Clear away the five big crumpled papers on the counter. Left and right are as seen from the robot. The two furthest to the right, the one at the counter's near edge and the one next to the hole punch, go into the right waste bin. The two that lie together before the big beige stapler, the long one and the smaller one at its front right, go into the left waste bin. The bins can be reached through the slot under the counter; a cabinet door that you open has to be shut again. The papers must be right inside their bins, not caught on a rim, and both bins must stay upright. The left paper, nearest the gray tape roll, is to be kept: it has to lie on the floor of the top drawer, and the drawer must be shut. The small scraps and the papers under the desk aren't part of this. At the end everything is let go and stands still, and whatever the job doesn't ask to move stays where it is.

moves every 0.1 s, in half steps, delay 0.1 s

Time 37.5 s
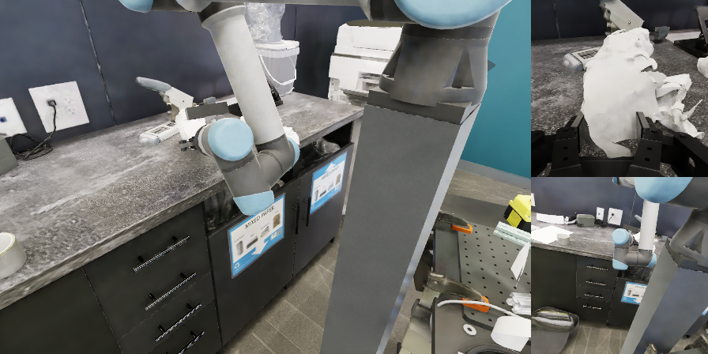C530 R459577433465540585592498539043

R500490494
R497496499
R497496499
R497496499
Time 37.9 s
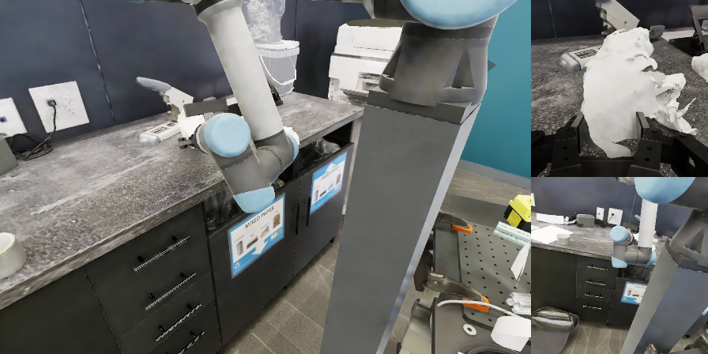C530 R459576432466541585592497539043

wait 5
R510484484496508499490
R519470469492516496490
R548450439484530488490
R569444421478538484490
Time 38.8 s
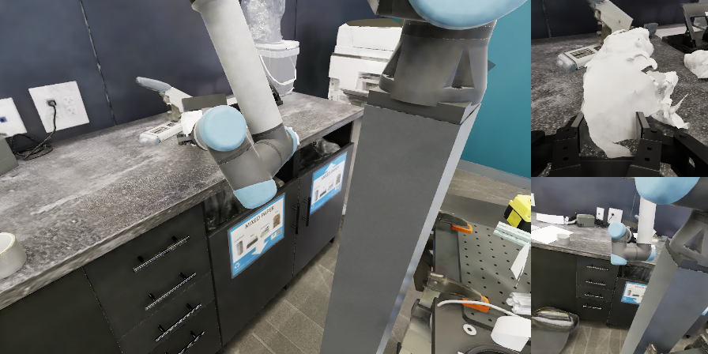C530 R462571427474546585595496530043

R597452404473546481490
R608468403473548481490
R617492400471546482490
R616504398470542484490
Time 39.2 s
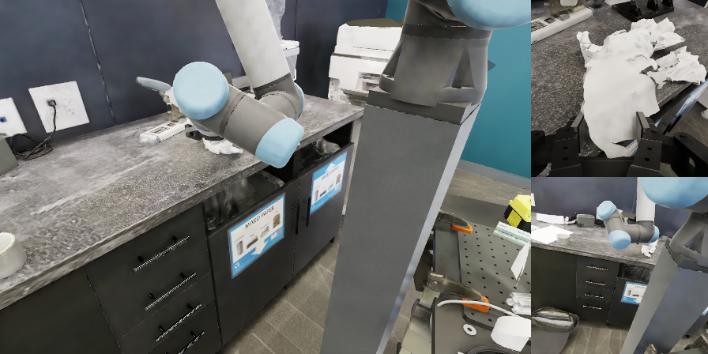C530 R481565409506562579599487503043

R604530398468532485490
R587544399469524487490
R549566409469506489490
R521576416470496493490
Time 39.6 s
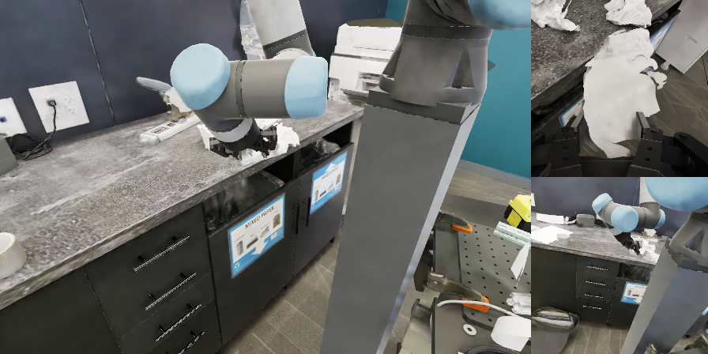C530 R497572390523575562597478490043

R481600435471478495490
R463614449474472498490
R453620485484466497490
R457616511495468497490
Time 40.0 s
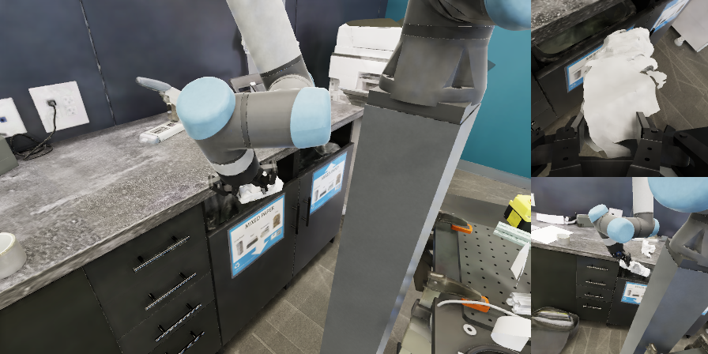C530 R493588381517583554597476507043

R477608553507474496490
R493600578516480497490
R516584602522490497490
R524572608527494498490
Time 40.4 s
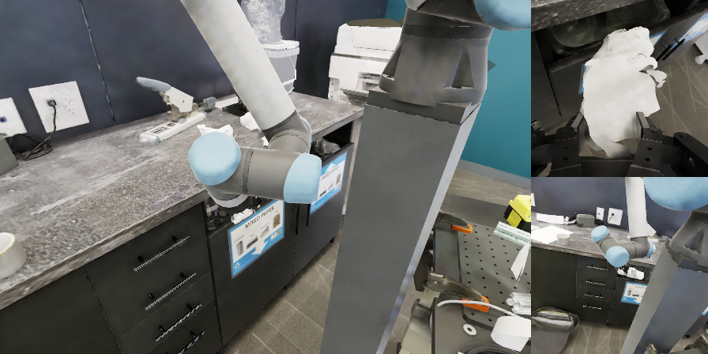C530 R488609393508579561594474521043

R531560612527498500490
R533556609526498502490
R533552609525498505490
R529550610525496505490
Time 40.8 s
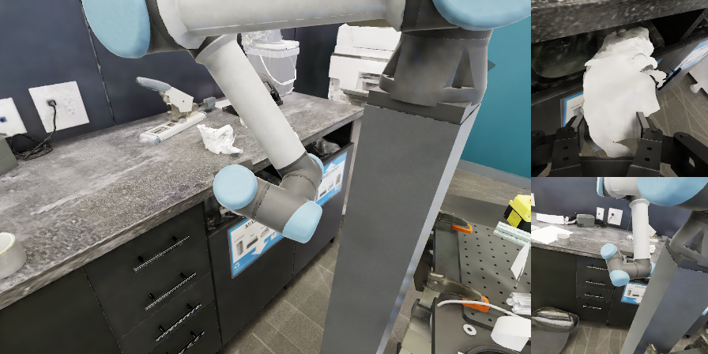C530 R493619413506568573594472518043

R526548614525494507490
R524548616524492509490
R518550622523486514490
R514552624521482514490
